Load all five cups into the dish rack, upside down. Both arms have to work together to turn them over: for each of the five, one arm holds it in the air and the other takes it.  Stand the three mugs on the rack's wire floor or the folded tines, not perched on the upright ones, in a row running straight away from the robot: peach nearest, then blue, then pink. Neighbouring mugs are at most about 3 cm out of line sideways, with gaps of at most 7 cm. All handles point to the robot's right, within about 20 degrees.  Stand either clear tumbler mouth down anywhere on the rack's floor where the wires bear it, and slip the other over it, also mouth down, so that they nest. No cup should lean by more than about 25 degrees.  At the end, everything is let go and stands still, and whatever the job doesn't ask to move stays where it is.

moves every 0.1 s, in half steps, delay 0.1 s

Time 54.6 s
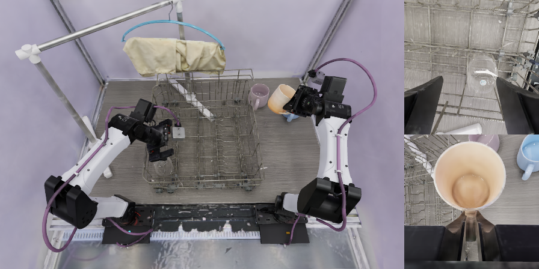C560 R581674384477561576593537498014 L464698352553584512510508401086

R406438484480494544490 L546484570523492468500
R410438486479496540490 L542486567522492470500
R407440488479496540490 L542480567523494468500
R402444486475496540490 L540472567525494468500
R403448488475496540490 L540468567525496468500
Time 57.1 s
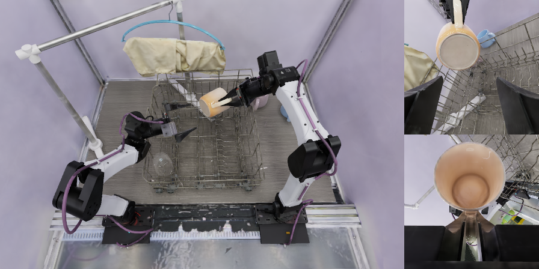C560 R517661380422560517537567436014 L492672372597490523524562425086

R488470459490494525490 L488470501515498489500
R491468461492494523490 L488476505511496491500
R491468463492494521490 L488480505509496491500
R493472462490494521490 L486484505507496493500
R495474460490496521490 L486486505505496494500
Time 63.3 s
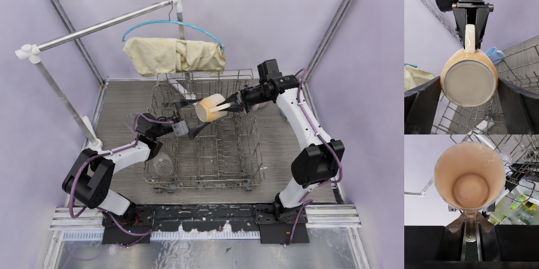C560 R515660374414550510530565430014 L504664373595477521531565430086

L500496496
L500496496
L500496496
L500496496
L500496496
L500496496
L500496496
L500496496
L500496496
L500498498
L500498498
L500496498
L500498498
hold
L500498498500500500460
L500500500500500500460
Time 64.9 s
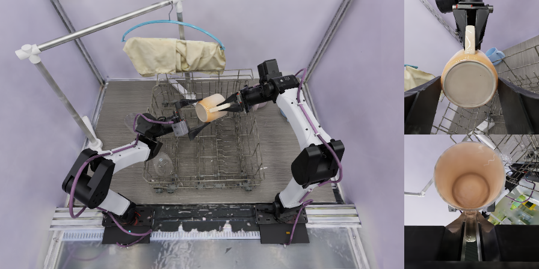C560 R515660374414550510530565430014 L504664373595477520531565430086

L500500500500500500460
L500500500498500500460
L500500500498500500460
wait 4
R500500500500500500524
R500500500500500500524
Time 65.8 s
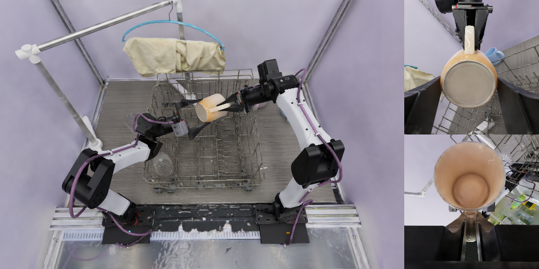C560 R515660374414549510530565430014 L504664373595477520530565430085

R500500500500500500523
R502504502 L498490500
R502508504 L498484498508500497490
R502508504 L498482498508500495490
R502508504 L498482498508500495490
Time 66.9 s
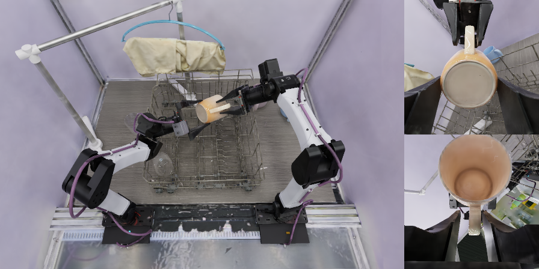C560 R515659373413548509529566431037 L504666373596479520529564429085

R567488490509500493500 L491498507498498502490
R561506489513498489500 L483502513494498504490
R549534490523498482500 L468512525487498511490
R544548494530498475500 L455524534477500516490
R544562502538502471500 L445536543468500521490
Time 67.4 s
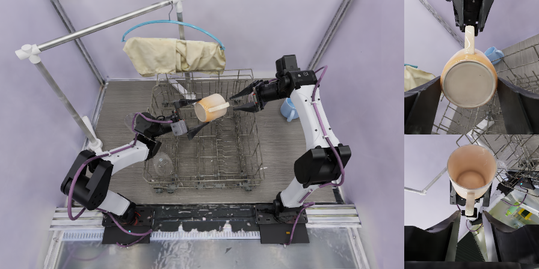C560 R528656374416552518531572437037 L502664374596479521530565430085

R547570514541504468500 L443544541460500524490
R557578531543506464500 L460548529454504524490
R564580543545506462500 L476550522450504524490
R572580548545506460500 L499548512450506524490
R576580546543506460500 L515550507450504526490
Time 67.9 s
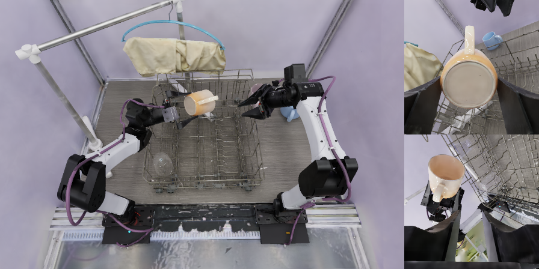C560 R536665375426559532541578452037 L493665381596490526527558423085

R561562537533504467500 L514548501460504522490
R563558535531504467500 L520550498460502524490
R567558534533502465500 L530554493460502526490
R559554527526502470500 L528548496464500525490
R567558528525504468500 L534548493464500527490
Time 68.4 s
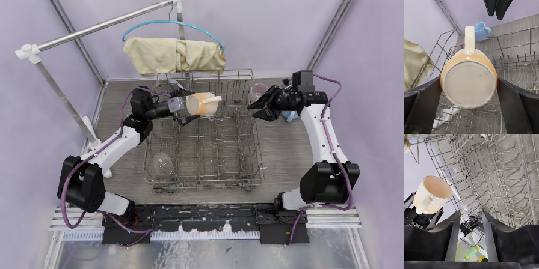C560 R547674380439563548554577466037 L496666382597504526521545413085

R571556530527504466500 L536558495462500529490
R566554526523504468500 L532564495462500527490
R576554526525506464500 L537568491460500529490
R579554527525504462500 L537568485461500531490
R572550522523504464500 L533562485464500529490
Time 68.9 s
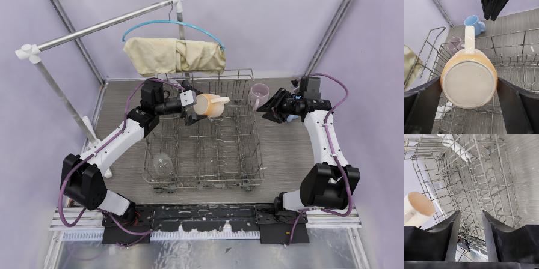C560 R560683384454565560566570474037 L504666381595518525517536408085

R578552521521506462500 L534560477467502531490
R582552521523506460500 L530560473465502533490
R574548518519504464500 L526560476467502531490
R582550517519506460500 L523562468467502533490
R584550517519506458500 L519564462467502535490
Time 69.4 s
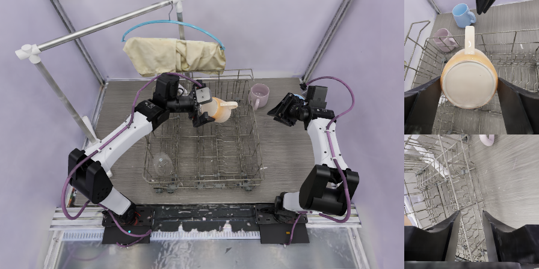C560 R573691386469565569578559479037 L511667377592533523514528405085

R575548514517506462500 L515562465469502533490
R583548511517508460500 L512562457469504533490
R587548511516508456500 L506566449467504535490
R579542509515508461500 L502564452469504533490
R581548509515510459500 L497566444469504535490
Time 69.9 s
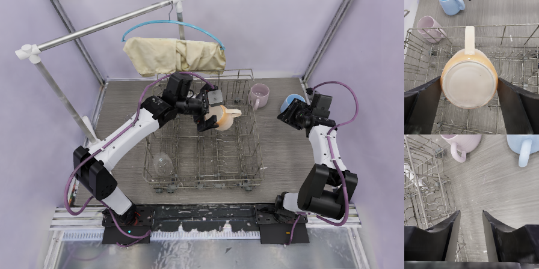C560 R586699387486564576587544479037 L515669371586547519510520403085

R581552511514510457500 L493570436467504535490
R577552509513510459500 L489570439469504535490
R581556507510512457500 L482572431469504535490
R579554509510512457500 L478572432469504535490
R577558507509512459500 L474570434471502533490
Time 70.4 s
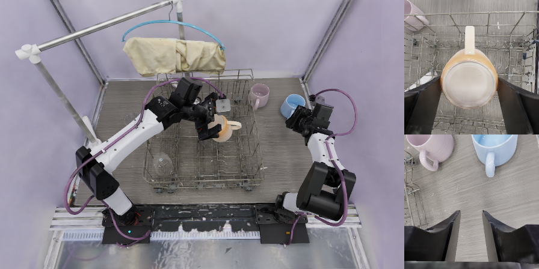C560 R598707387503560580593527477037 L515674362579560513506514401085

R561550507505510469500 L477560444472502526490
R552546504504510474500 L476552450474500522490
R546538500504508476500 L476548454476500520490
R542540496502508478500 L476546454476500520490
R540542495500508480500 L476544452476502520490
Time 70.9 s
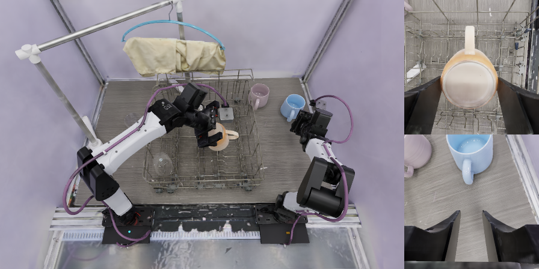C560 R606713387515555582595513473037 L513678357573568510504510401085

R534538495498508482500 L476542454477502518490
R530536493499508484500 L474540456477500518490
R526532494497506488500 L477536462479500516490
R523534492497506488500 L476536460479500516490
R523536490495506490500 L474536458477500516490
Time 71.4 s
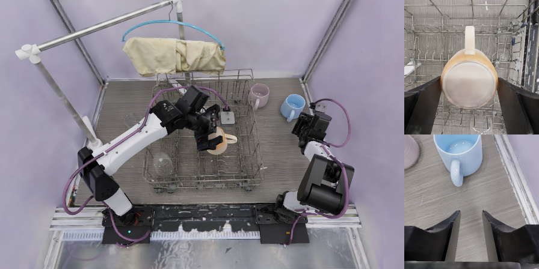C560 R610715387522552583595506471037 L512680354570571508504508400085

R523538488495506490500 L474536456477500516490
R519536488495506492500 L474534458479500514490
R515532489496506494500 L477532462479500514490
R511530491496504494500 L477530464481500512490
R509528491496504496500 L477530466481500512490
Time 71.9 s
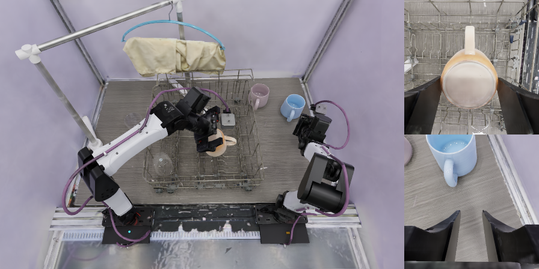C560 R612717387525550583595503469037 L512681353568573508504507400085

R507528491494502497500 L477530466481500512490
R507530491494504499500 L479530466479500512490
R505528492494502499500 L479528468481502510490
R505518494 L486522473485502507490
R504506498 L492514481488502503490
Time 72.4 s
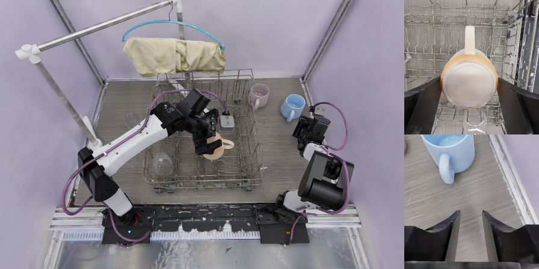C560 R613720386526552581595502468037 L509683350565576505504503400085

R504496502 L499502488494502501490
R500496502 L503496494
L504494498
L504494500
L504494502
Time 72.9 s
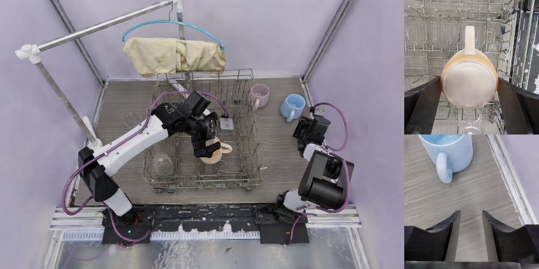C560 R613720386527552581595501468037 L508685348564577501504498400085

L504496502
L502496502
L502496504
L502496504
L502496504
L502496504
L502496504
L502496504
L502496504
L502496504
L502496504
R495500512 L502496504
R492500523500502500500 L502496504
R486500547498504500500 L502496504
R482496568500508500500 L502496504
R482486572504508500500 L502498504
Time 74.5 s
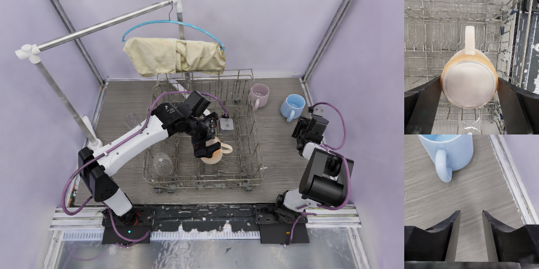C560 R612722387527554580595500468037 L508685348564577501504498400085

R485486561504510500500
R490488549504510500500
R490488547504510500500
R490490543504508500500
R491490537504508500500
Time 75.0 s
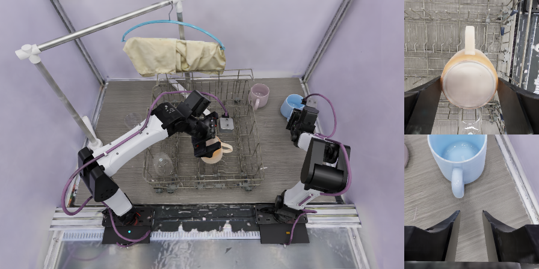C560 R609722396529554579594500466037 L509684348564577501504499400085

R493490531504506500500
R493488531506506499500
R493488531506506499500
R491488533506506499500
R493486533506504499500
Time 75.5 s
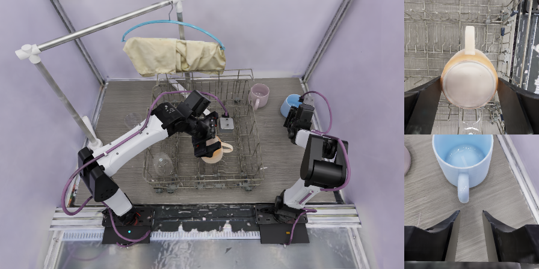C560 R607723400530554578593499464037 L509684348564576501504499400085

R494484529506504499500
R498484522506504499500
R498486518506504499500
R498488518
R498488518
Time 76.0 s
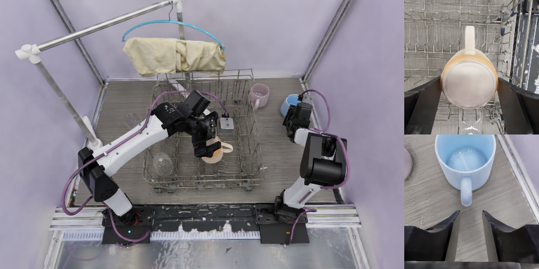C560 R607723401531554578593500463037 L509684348564576501504499400085

R497488516
R499490510
R501494506
R500496504
R500496502
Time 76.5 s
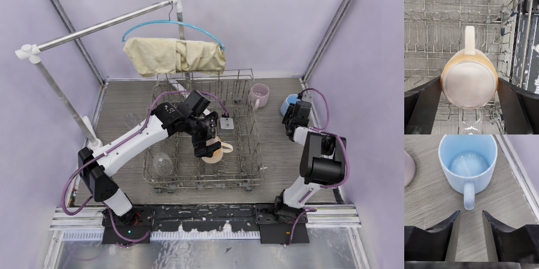C560 R606721403532553579593500462037 L509684348564576501504499400085

R500498502
hold
hold
hold
hold
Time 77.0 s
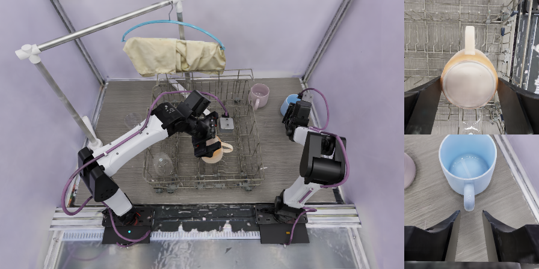C560 R607721403533552579592500462037 L509684348564576501504499400085

R500502504 L500506498498502500490
R501504506 L502510496
R503506514500498500500 L503526494496504498490
R504508520 L503540492
R506510526500496500500 L501560490496504500490
R507512530 L497566486
R506512528 L499568486
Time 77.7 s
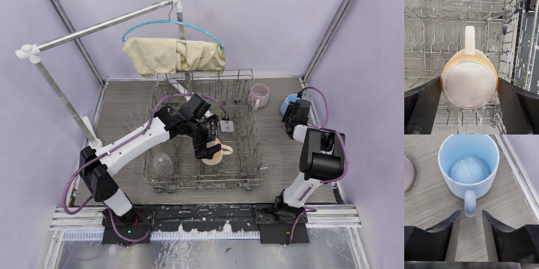C560 R607723406532552579592500462037 L509689348564577501504498400085

R506512526500494500500 L499564488499504494490
R506506518 L501542490501504492490
R505506514 L505532494503504492490
R507504511 L508524495503504490490
R507504511 L505526494503504492490
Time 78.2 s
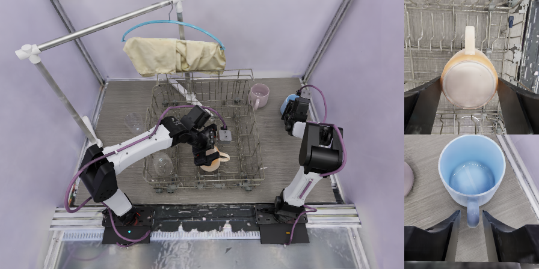C560 R608725411532552579593501462037 L508703347562578500504497400085

R507504507 L501520490499504494490
R507504507 L501518490500504496490
R509506507 L501514490499504494490
R509506509 L501520490500504496490
R508506505 L497518486
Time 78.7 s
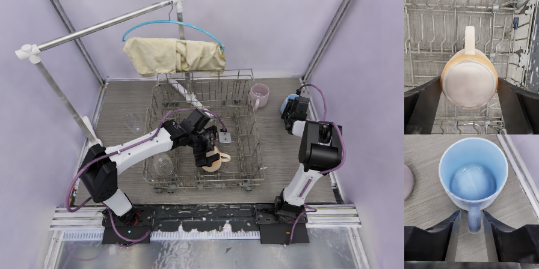C560 R608726413531552579593501463037 L509706348564577501504498400085

R508504503 L499514486
R508502505 L499516488
R508502505 L499520488
R506504505 L497520486
R506504501 L497518486
